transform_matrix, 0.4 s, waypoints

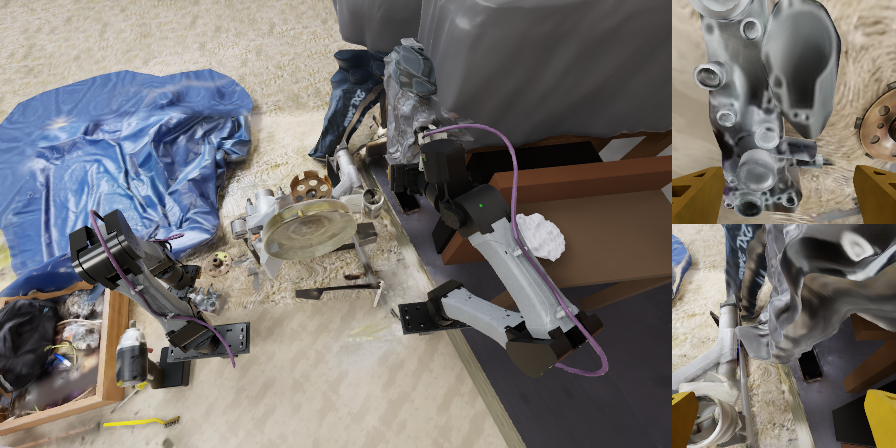R 272 -254 507, 84 0 -55, 0 -100 1, 93. L 188 418 94, 1 1 -100, 98 -22 1, 71. Camera -173 -31 1107, 47 -3 -88, -11 -99 -2
right matrix: 0.546 0.001 0.838 0.272 0.008 -1.000 -0.004 -0.254 0.837 0.009 -0.546 0.507; gripper: 0.093
left matrix: 0.222 0.975 0.008 0.188 0.975 -0.222 0.007 0.418 0.008 0.006 -1.000 0.094; gripper: 0.071

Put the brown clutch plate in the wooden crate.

right matrix: 0.546 0.001 0.838 0.272 0.008 -1.000 -0.004 -0.254 0.838 0.009 -0.546 0.507
left matrix: -0.050 0.999 -0.005 0.267 0.999 0.050 -0.004 0.396 -0.004 -0.005 -1.000 0.104; gripper: 0.059
